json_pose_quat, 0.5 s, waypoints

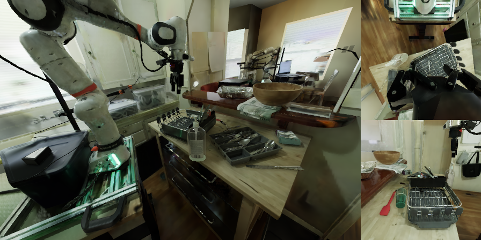R 410 -1 354, -17 0 -99, 0 100 0, 85. Camera 183 -654 505, 31 85 -43, 92 -39 -10
{"arm": {"position": [0.410, -0.001, 0.354], "rotation": [0.086, -0.002, -0.996, -0.002], "gripper": 0.085}}

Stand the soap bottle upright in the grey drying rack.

{"arm": {"position": [0.414, -0.043, 0.348], "rotation": [0.068, -0.138, -0.988, 0.000]}}
